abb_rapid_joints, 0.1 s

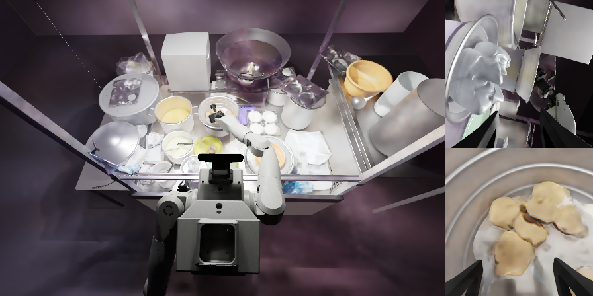R joints -69 -8 91 44 -87 -27 -13, 849 91 221, 63 31 -71, 45 -89 0, 67. L joints -59 11 4 -127 111 -1 14, 277 271 210, 99 0 -15, 15 17 97, 38. Camera -197 -31 1553, 49 3 -87, 2 -100 -2
T_ROB_R: MoveAbsJ [-68.7,-7.6,91.0,44.0,-86.6,-26.6,-12.6], vmax, fine, tool0;
T_ROB_R: g_MoveTo 66.6;
T_ROB_L: MoveAbsJ [-58.6,11.2,3.8,-126.7,110.9,-1.1,14.0], vmax, fine, tool0;
T_ROB_L: g_MoveTo 37.9;

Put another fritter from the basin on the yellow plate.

T_ROB_R: MoveAbsJ [-68.0,-7.1,90.1,43.1,-85.1,-26.5,-12.0], vmax, fine, tool0;
T_ROB_L: g_MoveTo 38.2;
